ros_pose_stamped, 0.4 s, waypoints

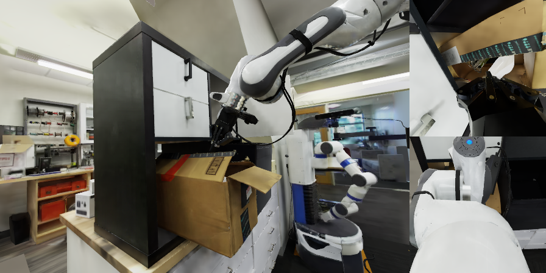R 690 5 340, 51 2 -86, -82 31 -48, 1. Camera 367 522 356, 57 -82 6, -82 -57 -5
pose: {position: {x: 0.6899, y: 0.0046, z: 0.3398}, orientation: {x: -0.569, y: 0.779, z: -0.148, w: 0.219}}
gripper: {position: 0.0009}

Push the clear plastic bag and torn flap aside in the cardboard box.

pose: {position: {x: 0.7505, y: 0.0044, z: 0.2937}, orientation: {x: -0.572, y: 0.779, z: -0.116, w: 0.229}}
gripper: {position: 0.0004}
